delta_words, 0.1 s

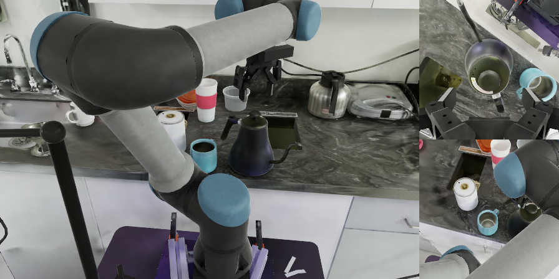R 135 389 841, 0 100 0, -88 0 -48, 85. Camera 635, 0 54 84, 100 0 0

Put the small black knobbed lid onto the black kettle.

done
